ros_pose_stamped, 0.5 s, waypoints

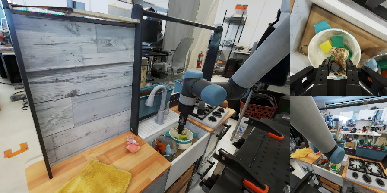R 643 -91 1, 0 0 -100, -47 88 0, 28. Camera 327 458 429, 68 -61 -40, -64 -77 9
pose: {position: {x: 0.6426, y: -0.0909, z: 0.0008}, orientation: {x: -0.242, y: 0.970, z: 0.000, w: 0.003}}
gripper: {position: 0.0275}

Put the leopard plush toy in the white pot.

pose: {position: {x: 0.6425, y: -0.0908, z: -0.0271}, orientation: {x: -0.242, y: 0.970, z: -0.001, w: 0.002}}
gripper: {position: 0.0000}
